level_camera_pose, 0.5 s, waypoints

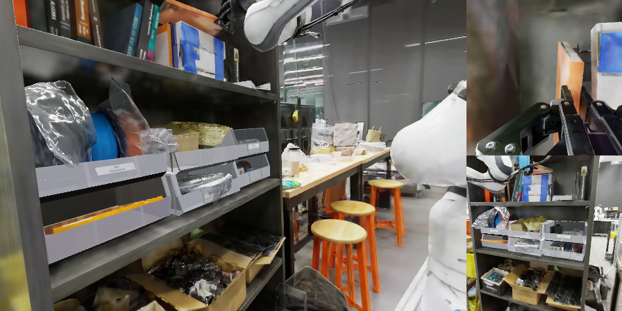R -31 -366 782, -57 -5 82, -10 99 -1, 13. Camera 624, -1 11 99, 100 5 0
R492408446443495582490599499013

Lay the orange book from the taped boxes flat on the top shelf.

R504407436444495583491600500000
